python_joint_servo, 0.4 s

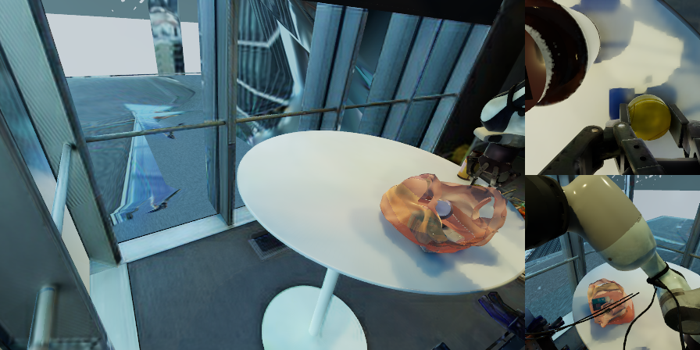R joints -29 46 -13 -95 12 140 -143, 525 -436 15, 0 0 -100, -99 -12 0, 40. Camera 226 562 449, 76 -41 -51, -44 -89 6
arm.servo_j([-0.501, 0.811, -0.225, -1.652, 0.214, 2.443, -2.501])
arm.gripper.move(0.040)

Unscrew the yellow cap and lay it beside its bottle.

arm.servo_j([-0.501, 0.808, -0.225, -1.655, 0.214, 2.443, -2.501])
arm.gripper.move(0.057)
